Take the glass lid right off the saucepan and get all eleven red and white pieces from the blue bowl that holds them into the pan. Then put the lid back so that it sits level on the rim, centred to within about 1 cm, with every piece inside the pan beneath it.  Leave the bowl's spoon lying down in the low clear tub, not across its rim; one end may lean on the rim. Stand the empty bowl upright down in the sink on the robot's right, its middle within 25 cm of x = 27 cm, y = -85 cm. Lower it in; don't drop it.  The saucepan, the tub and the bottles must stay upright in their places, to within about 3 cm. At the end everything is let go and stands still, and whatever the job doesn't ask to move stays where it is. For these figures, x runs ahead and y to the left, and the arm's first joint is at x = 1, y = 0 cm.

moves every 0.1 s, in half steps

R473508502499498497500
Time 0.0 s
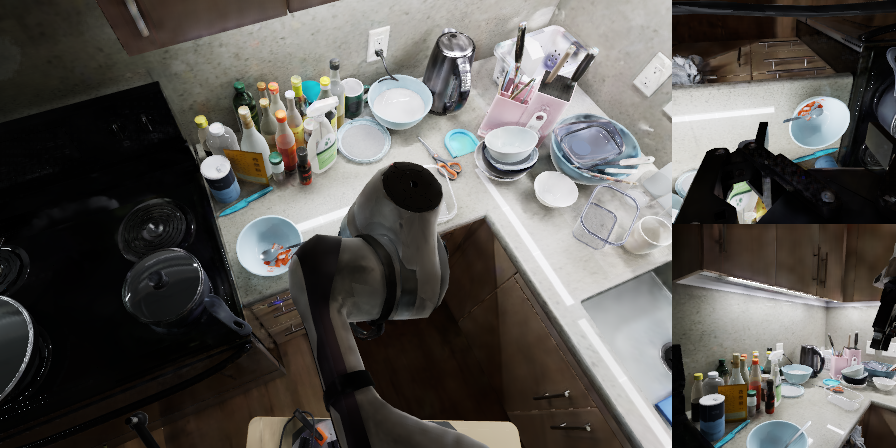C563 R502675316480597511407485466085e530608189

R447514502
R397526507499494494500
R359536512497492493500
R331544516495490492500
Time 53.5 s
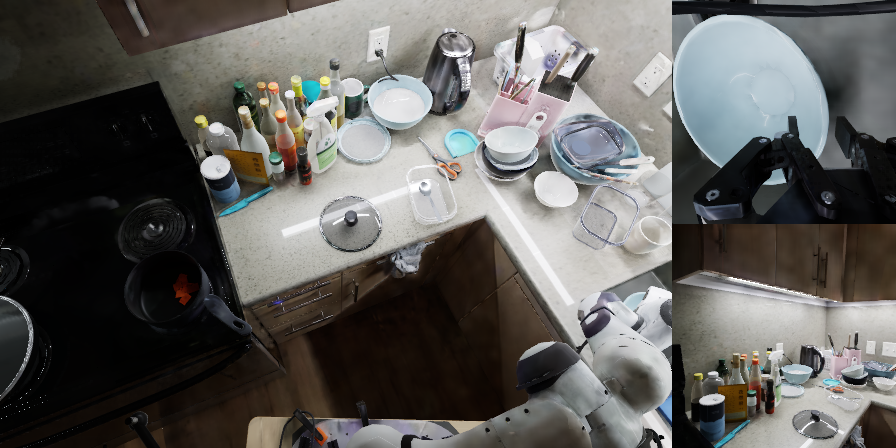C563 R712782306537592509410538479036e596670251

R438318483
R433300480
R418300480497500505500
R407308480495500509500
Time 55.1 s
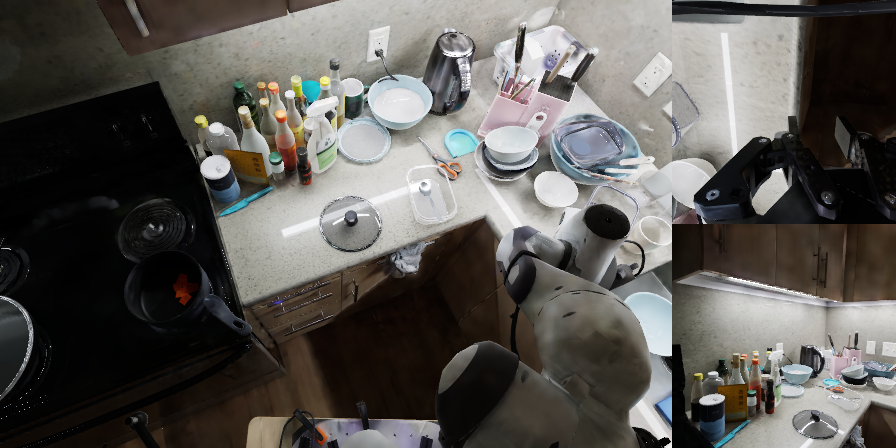C563 R627729332521597509411523462036e549612244

R322492557493498507500
R324496561493498507500
R328498566493498507500
R330500569493498507500
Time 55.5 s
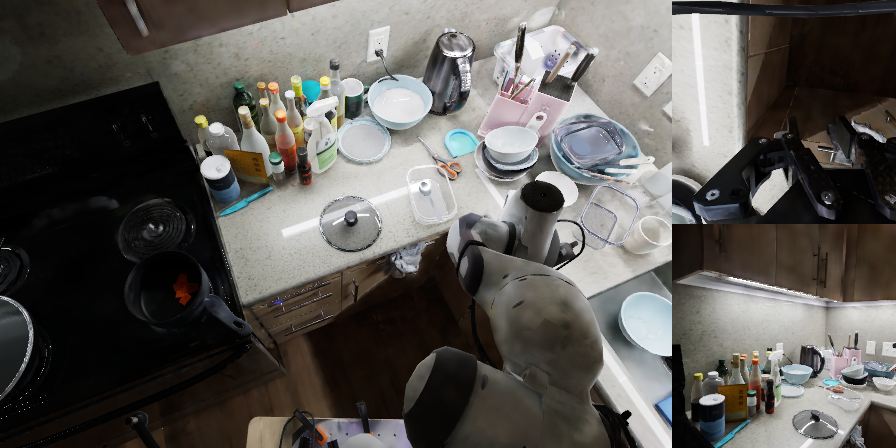C563 R602730341517598507412518456036e542610244

R333502573495498509500
R332504578495498509500
R334506583495498509500
R334508590494498510500
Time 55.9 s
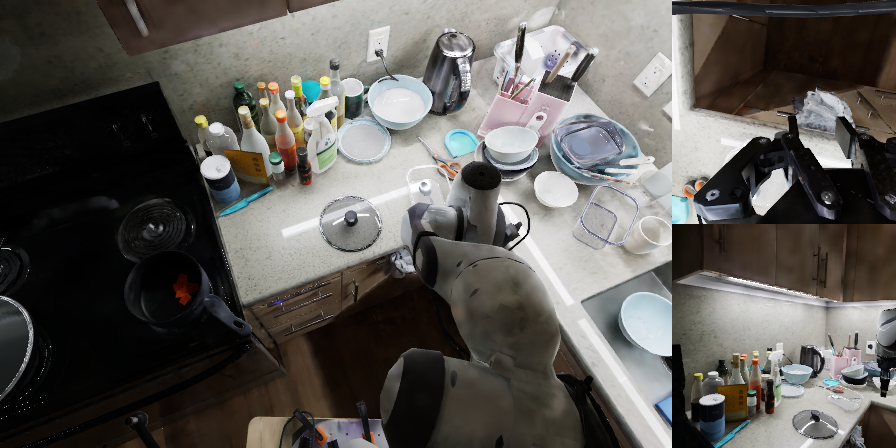C563 R574731351513599505414514451036e537610247

R336512599495498511500
R338518607494500513500
R339524610494500513500
R338526614493500512500
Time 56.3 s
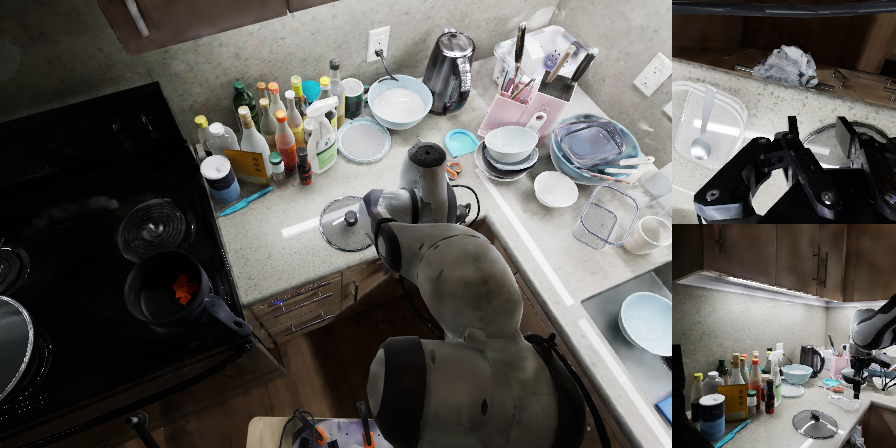C563 R544733364507600504417508445036e535613255

R340528615493500512500
R344528616494500510500
R375526604495502509500
R402524590494502506500
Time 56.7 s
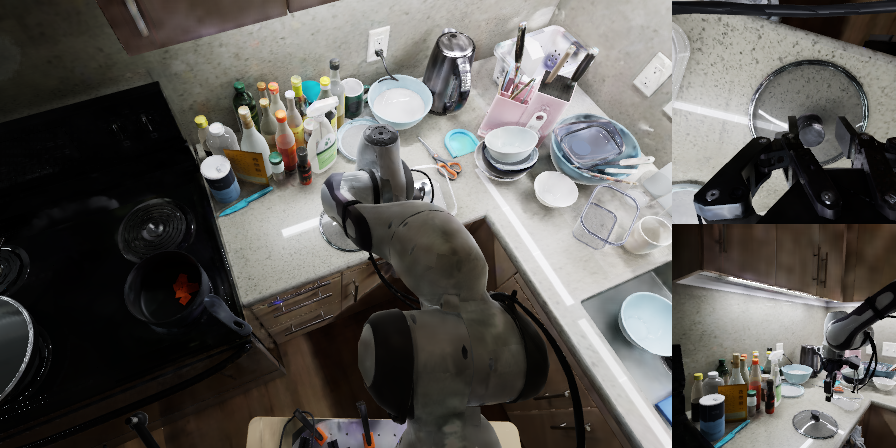C563 R518736376500600501419501441036e533620266

R452518567494504501500
R486512550497506498500
R509506536498508496500
R514504527498508496500
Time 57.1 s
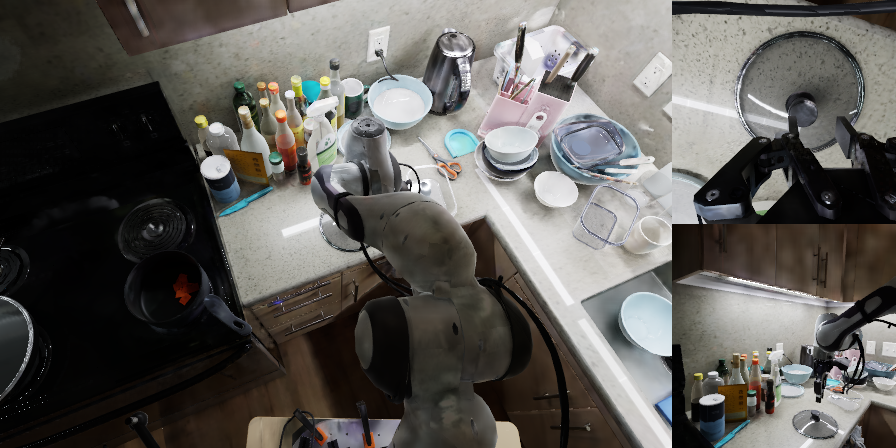C563 R513738380498600500420499440036e532624271

R514502523498508496500
R513502520498508496500
R510502518499508497500
R506502513
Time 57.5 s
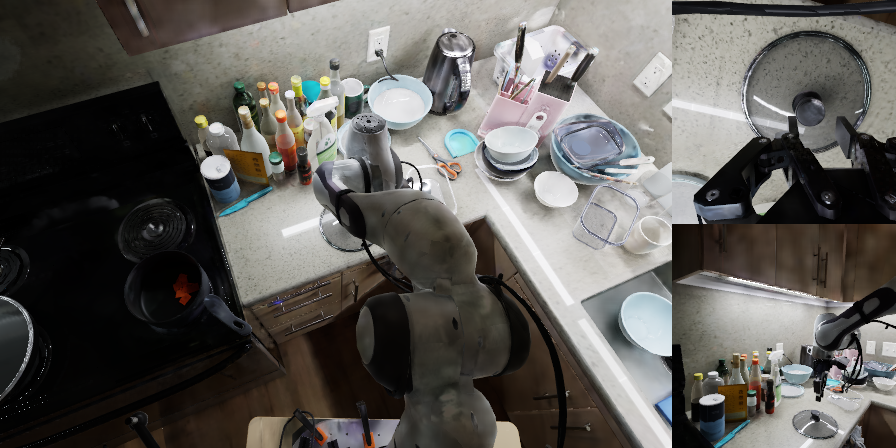C563 R514738382499600499418499443036e533626272

R502502508
hold
hold
hold
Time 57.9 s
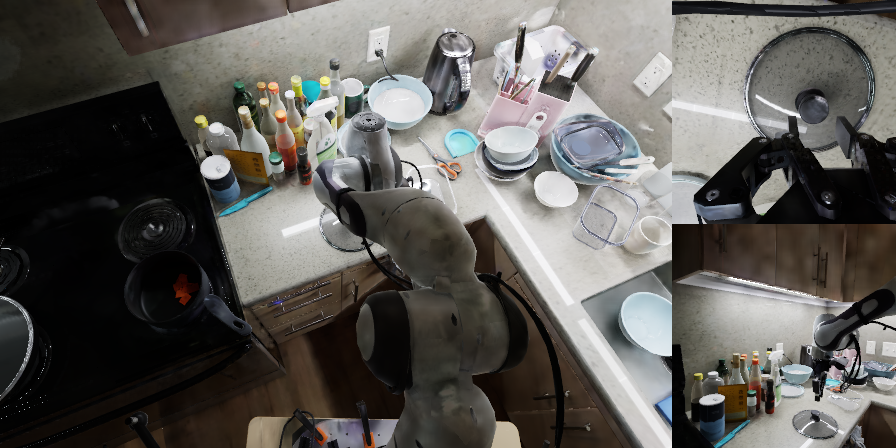C563 R514738383500600499417499444036e533627273

R502498497
R502498497
R502498497
R502498497
R502498497
R500498496
R499498497
R494518499500498500525
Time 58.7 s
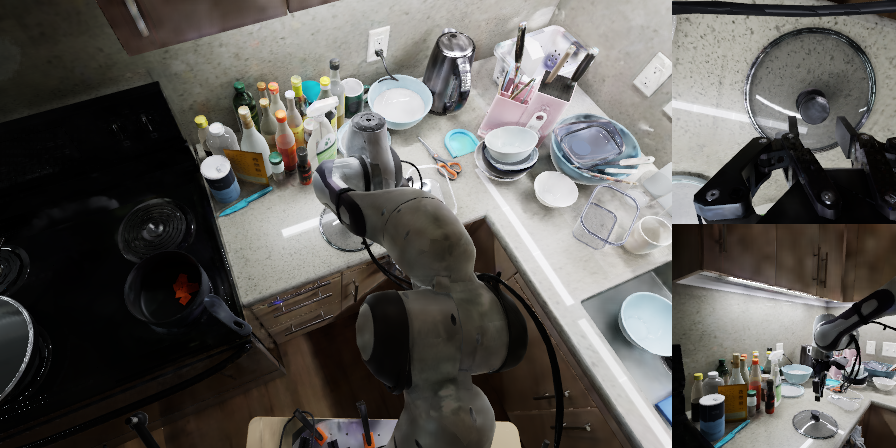C563 R515738383500600499417500444037e533627274

R487538502500498500525
R481572505500500500522
R475604510502500501514
R477608514503500502505
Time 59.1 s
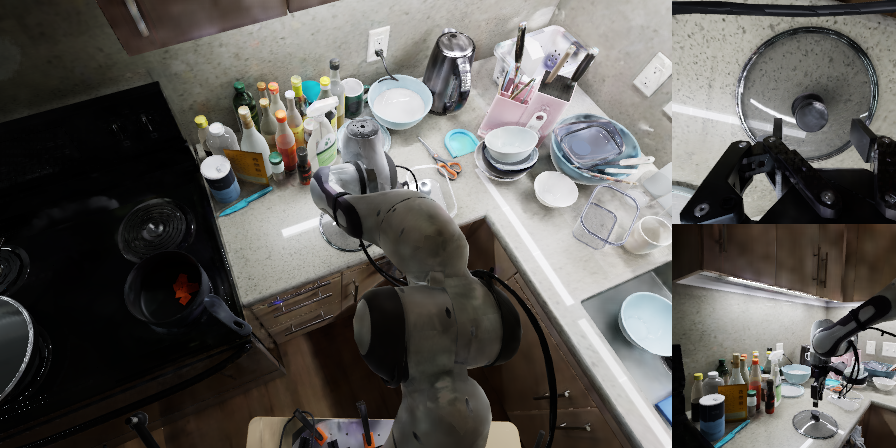C563 R512746383501600498418499443061e532630276

R483600513
R490576513
R496554514
R496532514
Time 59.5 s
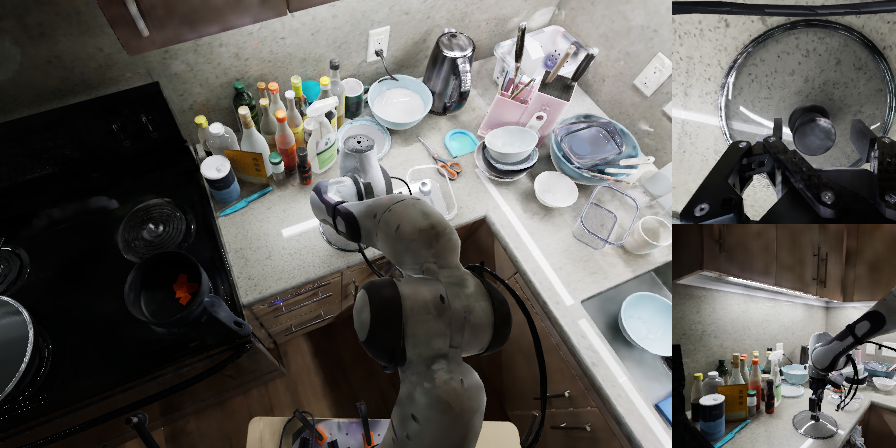C563 R511757382500600498418499443061e532634280

R496518514
R495510516
R495508516
R496508514
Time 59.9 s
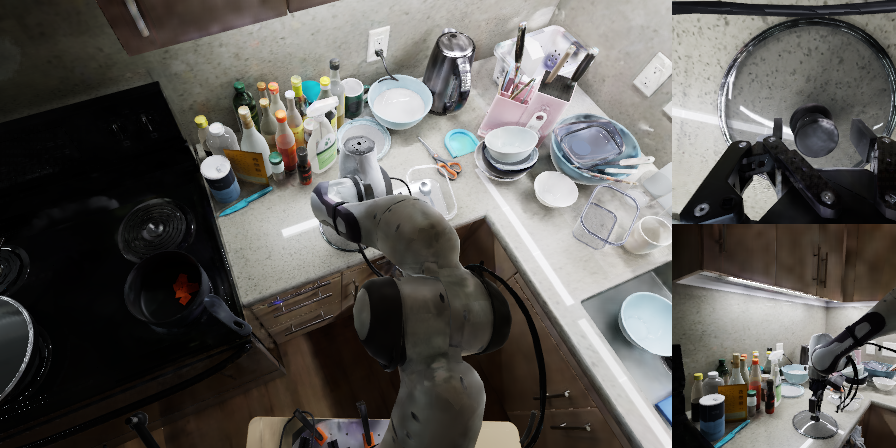C563 R511758383500600498418499443061e532635281

R495508511
R498508508
R499506506
R500502504
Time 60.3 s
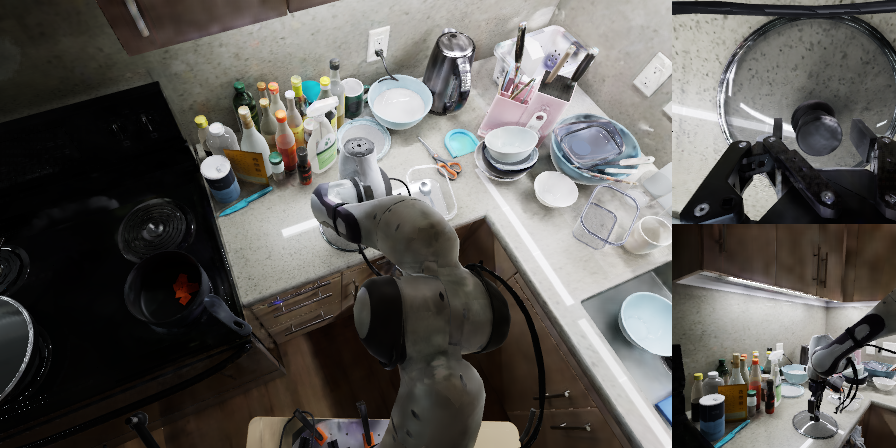C563 R511759384500600500418500443061e533636281

hold
hold
hold
hold
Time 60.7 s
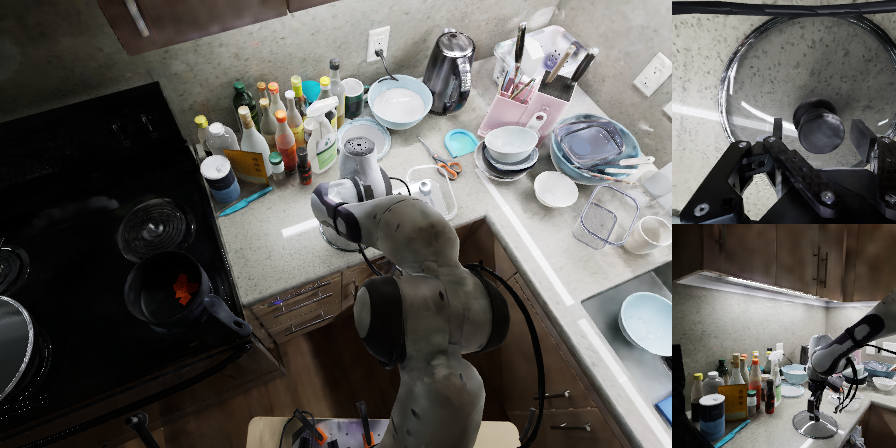C563 R511759385500600500418500443061e533636281

hold
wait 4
R499500497498500499460
R499500497498500499460
R499500497498500499460
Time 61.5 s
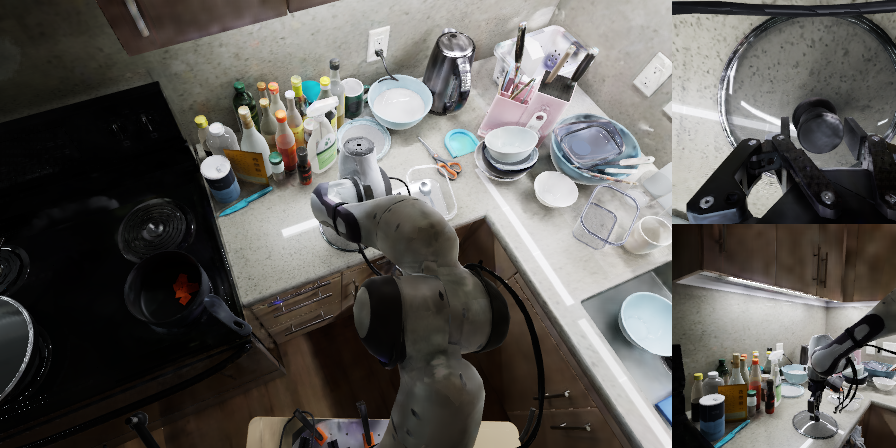C563 R511759385500600500418500443045e533636281

R502500497498500499460
R502500497498500499460
R502500497498500499466
R502474497498500499466
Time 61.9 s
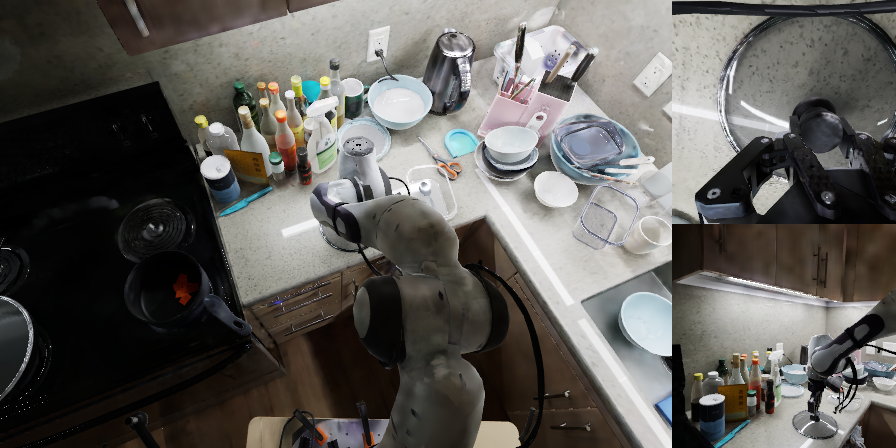C563 R511759385500600500418500443034e532636281

R502448497498500499466
R499396497
R493348496
R465318481
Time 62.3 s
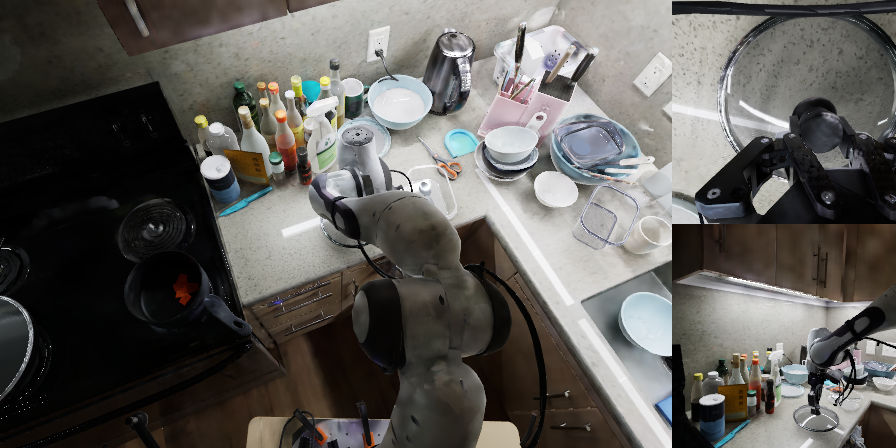C563 R511749385502600499418501443034e531633279

R439310465
R401340439
R375374421
R357410407
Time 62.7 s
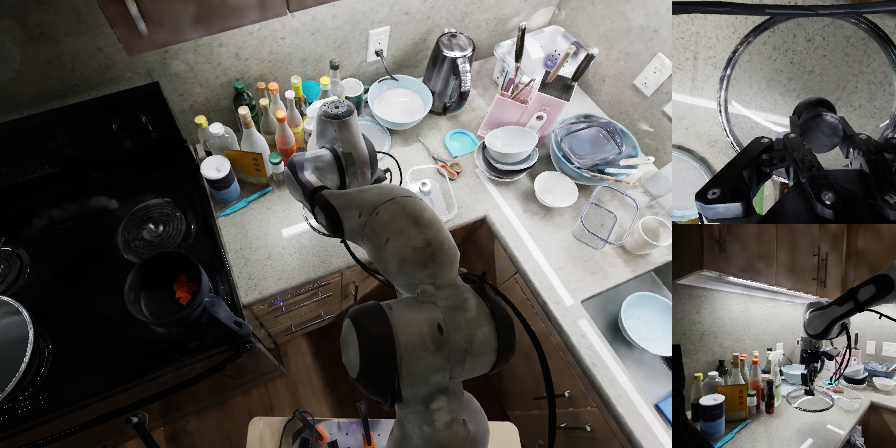C563 R497726380501600500418501443034e527623270

R351432399
R350440396
R354438398
R357438400
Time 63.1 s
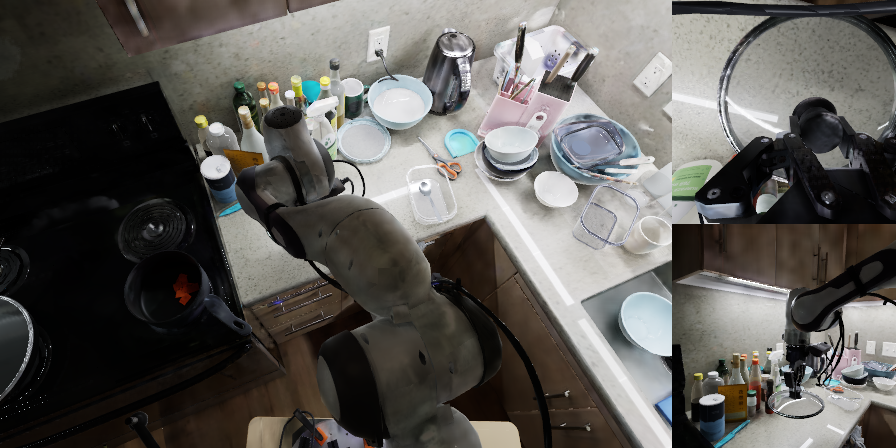C563 R475720370501600499418500442034e520618264

R359436401
R358440403
R358446403
R355454404
